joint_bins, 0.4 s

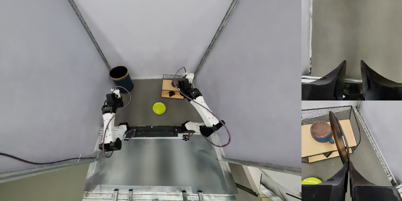R joints 28 68 83 -52 49 22, 306 -278 349, 81 -41 -42, -40 -91 13, 3. L joints 6 47 61 -60 1 1, 209 330 247, 70 7 -71, 9 -100 -1, 32. Camera -171 8 962, 49 4 -87, 0 -100 -4

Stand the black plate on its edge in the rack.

104 149 126 138 118 114 0 128 128 128 128 128 128 91
